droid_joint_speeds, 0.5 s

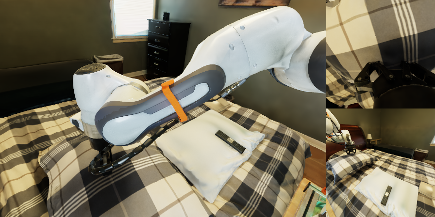R joints 21 43 24 -82 -20 121 -20, 564 450 294, 1 -3 -100, -94 35 -2, 64. Camera 192 553 758, 64 -56 -53, -63 -78 7

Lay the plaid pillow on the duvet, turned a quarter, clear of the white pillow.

[0.17, 0.47, -0.05, 0.38, -0.10, 0.09, -0.03, 0.72]
